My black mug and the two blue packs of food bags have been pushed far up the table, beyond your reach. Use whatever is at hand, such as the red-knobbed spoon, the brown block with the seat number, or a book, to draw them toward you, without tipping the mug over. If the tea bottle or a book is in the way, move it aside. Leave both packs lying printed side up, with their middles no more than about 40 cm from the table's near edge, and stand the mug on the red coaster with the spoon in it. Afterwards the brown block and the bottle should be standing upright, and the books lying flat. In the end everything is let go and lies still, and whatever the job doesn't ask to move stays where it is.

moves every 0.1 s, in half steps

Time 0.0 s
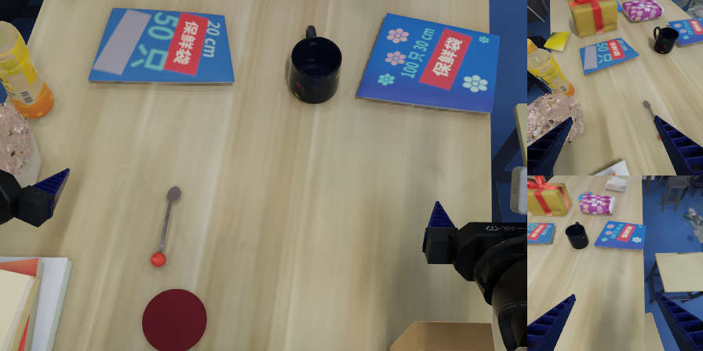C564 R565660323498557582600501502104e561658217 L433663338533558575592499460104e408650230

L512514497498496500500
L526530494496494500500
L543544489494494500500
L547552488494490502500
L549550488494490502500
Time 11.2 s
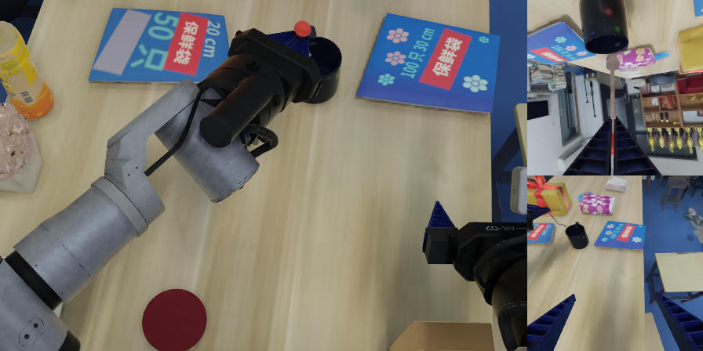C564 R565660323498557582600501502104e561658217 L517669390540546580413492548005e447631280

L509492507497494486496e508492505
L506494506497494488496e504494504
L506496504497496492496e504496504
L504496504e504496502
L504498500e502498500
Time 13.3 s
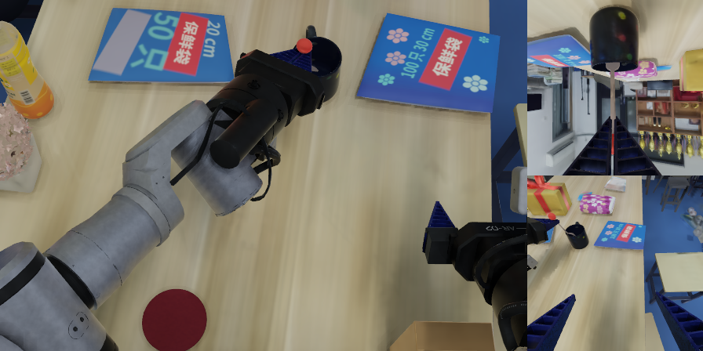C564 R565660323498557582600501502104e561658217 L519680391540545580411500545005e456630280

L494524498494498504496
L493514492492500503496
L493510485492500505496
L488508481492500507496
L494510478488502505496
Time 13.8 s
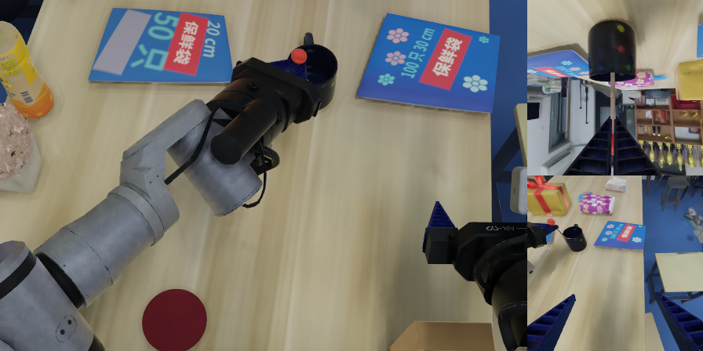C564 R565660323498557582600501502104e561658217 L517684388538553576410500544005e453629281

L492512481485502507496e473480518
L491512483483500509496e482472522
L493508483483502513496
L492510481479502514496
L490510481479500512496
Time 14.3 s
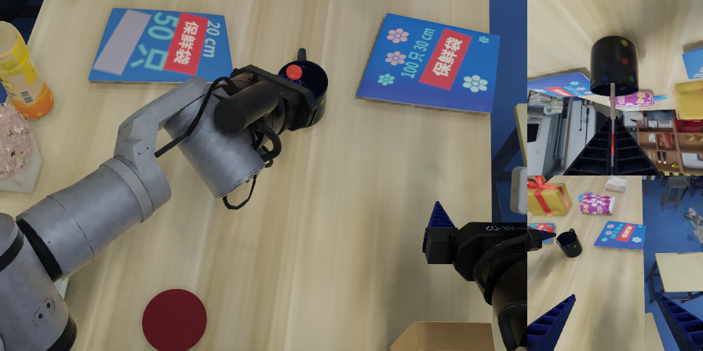C564 R565660323498557582600501502104e561658217 L514687382533569565411501545005e449624285

L488510481481500510496
L484512477483500509496
L480510473485500509496
L477506458489500507496
L474504446490500505496
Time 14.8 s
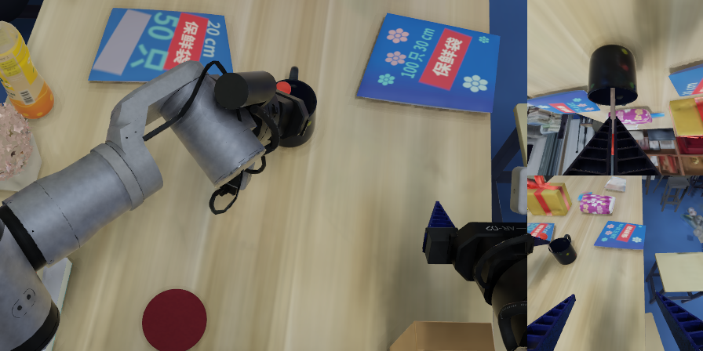C564 R565660323498557582600501502104e561658217 L509689374527579555410500544005e445622286

L471508436490502505496
L473504434492502505496
L485502457
L485502457496502502496
L474502444494502502496
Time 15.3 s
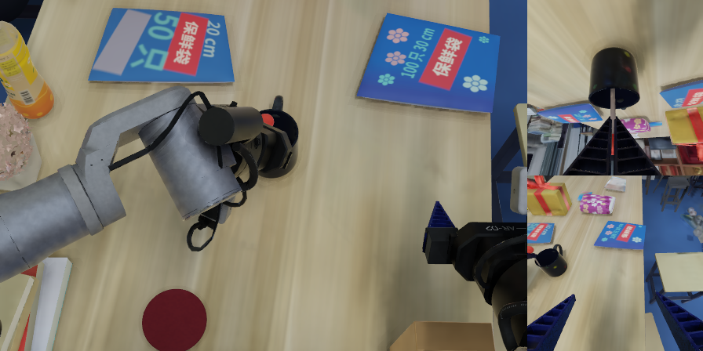C564 R565660323498557582600501502104e561658217 L503690361525583550410500544005e432624284

L479504460
L483504457496500500496
L476502444494500502496
L479504458
L485500459496502502496
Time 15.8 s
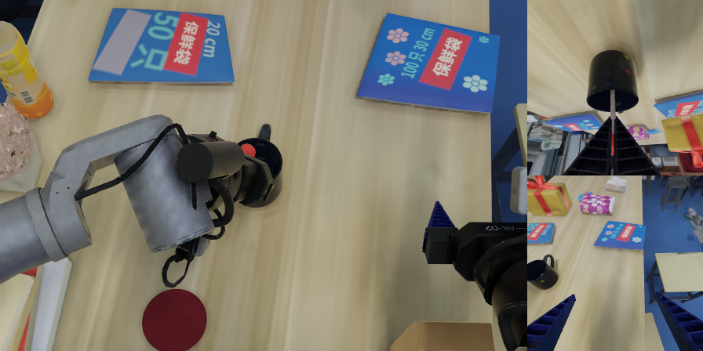C564 R565660323498557582600501502104e561658217 L497690350523585547411500545005e424625281

L476502448494500502496
L481504461
L504506504490500505496
L516508531485500507496
L515504541487498507496
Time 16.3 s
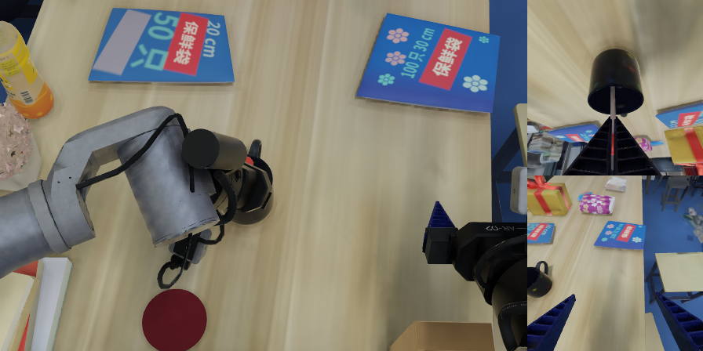C564 R565660323498557582600501502104e561658217 L497692347520590538411500545005e426624283

L509504533490498505496
L508502525492498505496
L506502522494498504496
L505500518494500502496
L503502514
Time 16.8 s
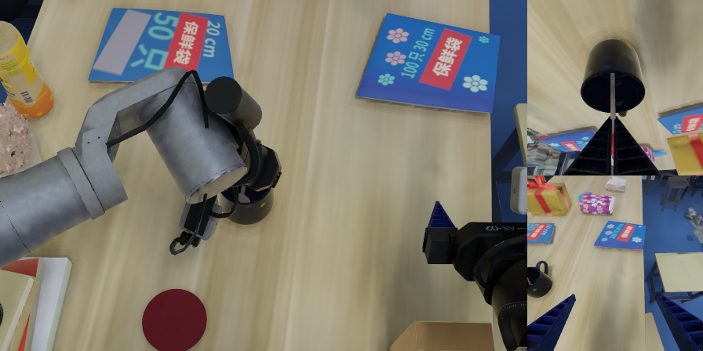C564 R565660323498557582600501502104e561658217 L499693352516593532411500545005e434621286

L505500514496498502496
L507502511494498502496
L507500513
L501500512496498500496
L502500506
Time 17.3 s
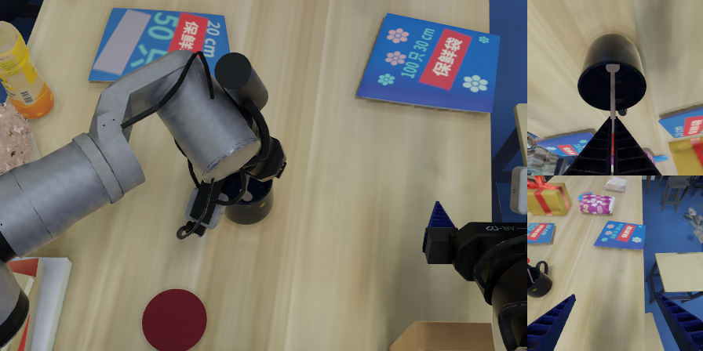C564 R565660323498557582600501502104e561658217 L500694355514595529411500545005e440619287

L500498504
hold
hold
L502498502500500500540
L500500502500500500540
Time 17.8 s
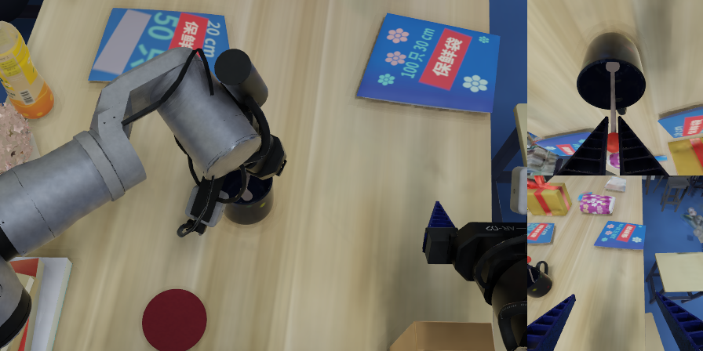C564 R565660323498557582600501502104e561658217 L500694355514595529410500544024e441619288

L502500500500500500540
L500500500500500500540
L500500500500500500540
L500500500500500500540
L500500500500500500525
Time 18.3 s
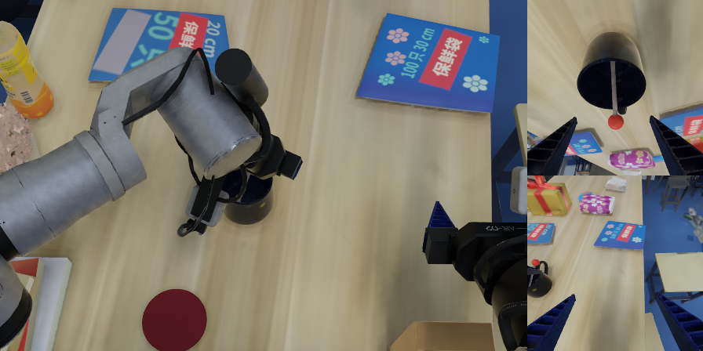C564 R565660323498557582600501502104e561658217 L500694355514595529410500544097e441619288

L500500500500500500511
hold
hold
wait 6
L493510487
L488520473
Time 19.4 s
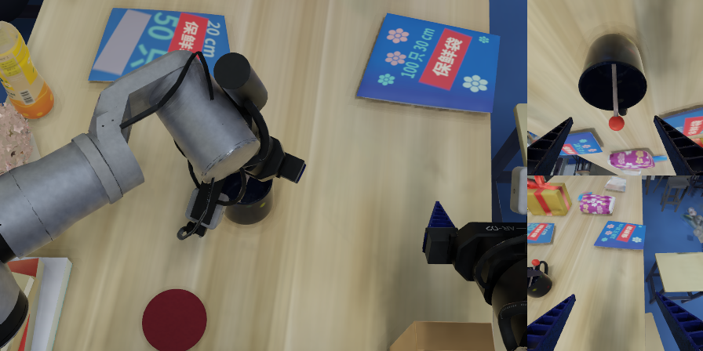C564 R565660323498557582600501502104e561658217 L500694354515595529410500544103e440620287

L486534471
L490538477
L491534483
L493528487
L495518492
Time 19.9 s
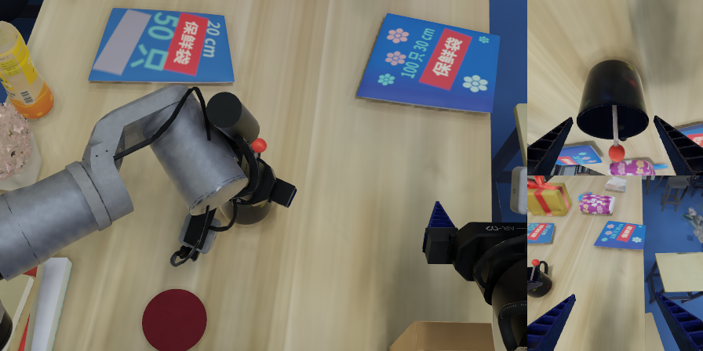C564 R565660323498557582600501502104e561658217 L497702349514595529410500544103e436624285

L498516496
L500516498
L498518498
L498516498
L498514498
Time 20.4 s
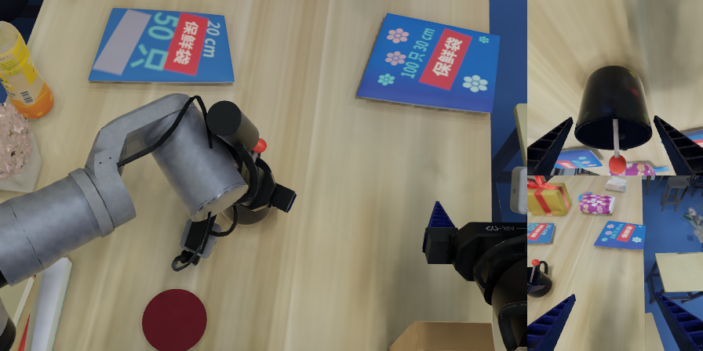C564 R565660323498557582600501502104e561658217 L497705349515595529410501544103e437625284

L498514498
L498516500
L498512500
L498506498
hold
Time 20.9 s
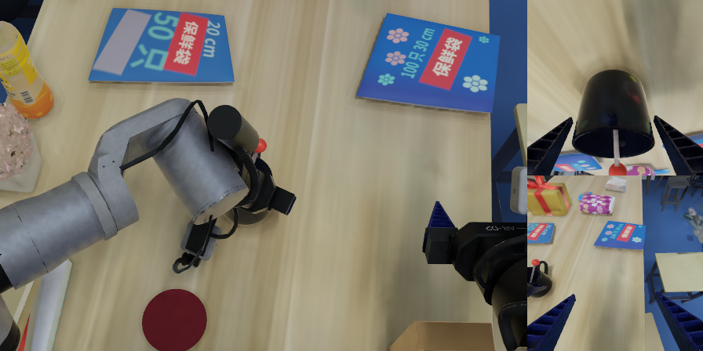C564 R565660323498557582600501502104e561658217 L497707349515595529410500544103e437626284

hold
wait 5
L498500500500500500460
L498500500500500500460
L498500500500500500460
L500500500500500500460
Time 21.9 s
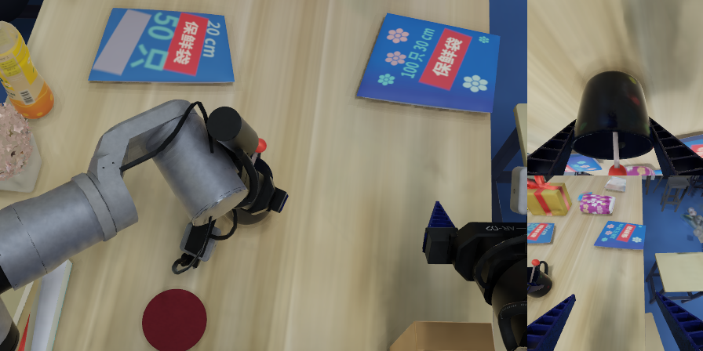C564 R565660323498557582600501502104e561658217 L497707349514595529410500544082e437626284

L500500500500500500460
L500500500500500500460
L500480500
L500460500
L492450481502504500490
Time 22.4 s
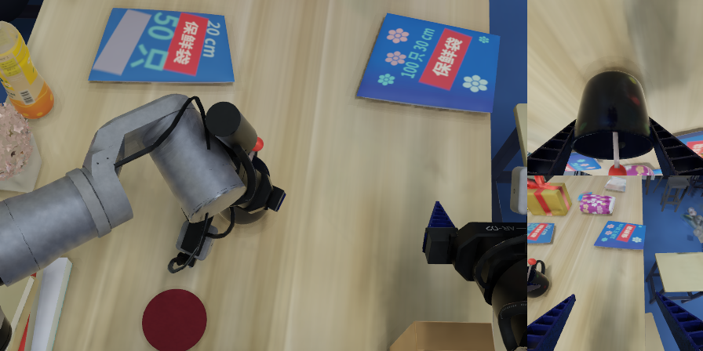C564 R565660323498557582600501502104e561658217 L496703348514595528410500545082e434625284

L485452457502506498490
L480468453502508498490
L480482451502508498490
L476490444502508500490
L471496434500508500490
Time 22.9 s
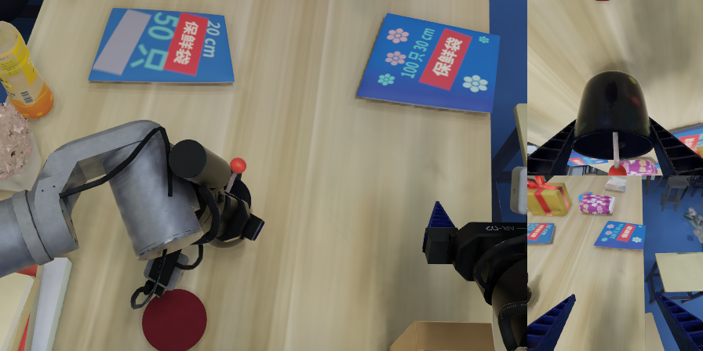C564 R565660323498557582600501502104e561658217 L490698336515595528413499549082e421624281

L485496457500506498490
L483496459500506500490
L476494448502506500490
L469498434500508500490
L483498457500506498490
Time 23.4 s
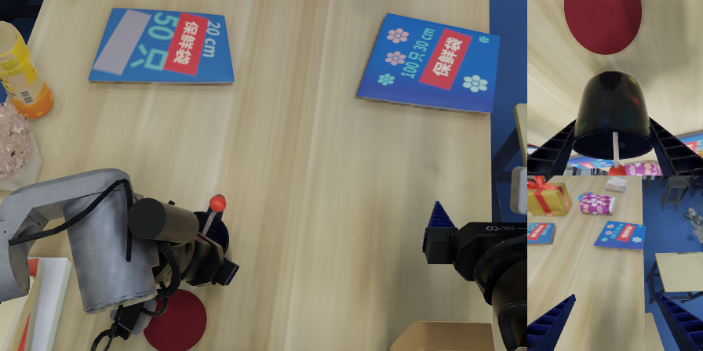C564 R565660323498557582600501502104e561658217 L482698321517595527416500554082e408623275

L483496459500506498490
L476494448502508498490
L469496436500508500490
L485498457
L489508467502504500490e482512473
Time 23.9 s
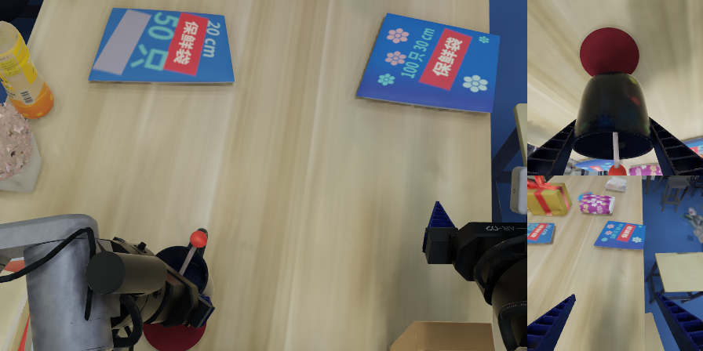C564 R565660323498557582600501502104e561658217 L477698309518595526419500558082e400622269

L486516469502504500490e482514469
L483518465
L488512477500504498490
L495508482
L498510494
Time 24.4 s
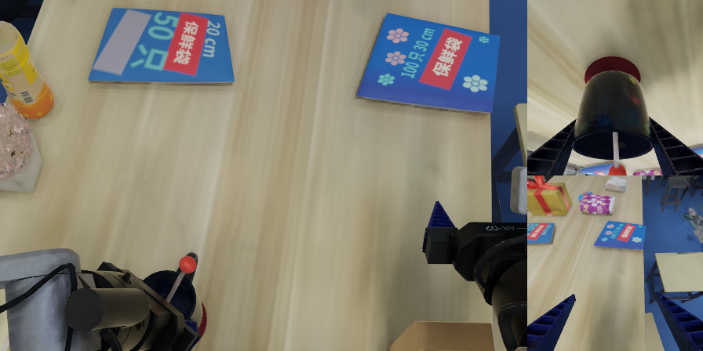C564 R565660323498557582600501502104e561658217 L473702303519595525420500560082e396624263

L504512500
L502514502
L500512502
L500510504e503514490
L502512502e503516490
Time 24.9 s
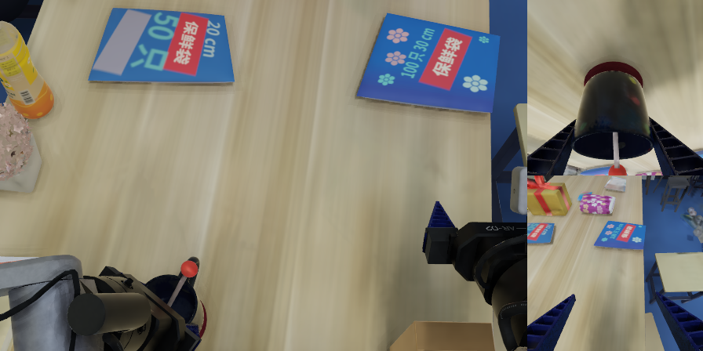C564 R565660323498557582600501502104e561658217 L473705302519595525420500561082e396626262

L502510504
L502506504
L502502502
hold
L502500504
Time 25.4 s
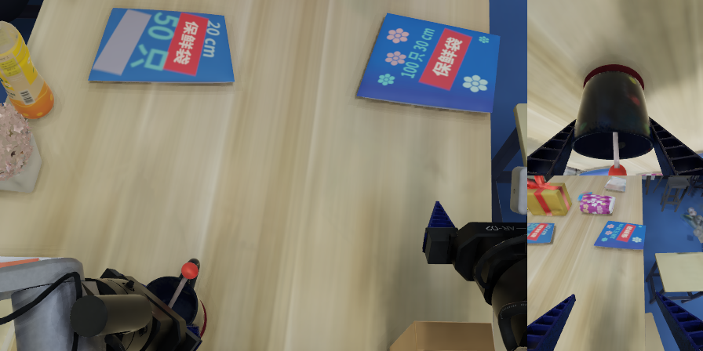C564 R565660323498557582600501502104e561658217 L473707302519595525420500560082e397627261

L502500504
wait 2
L502498502502500500523
L500498502502500500523
L500500498500500500519
hold
